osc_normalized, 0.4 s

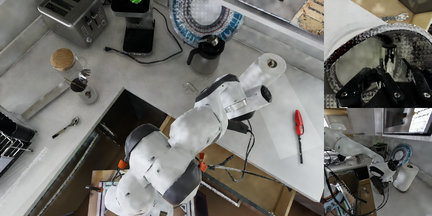R 383 -327 43, 2 41 -91, 13 90 41, 40. Camera 85 -85 1015, 34 0 -94, -1 -100 0

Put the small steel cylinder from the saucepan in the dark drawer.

[0.001, 0.010, -0.023, 0.007, 0.001, 0.007, 0.09]
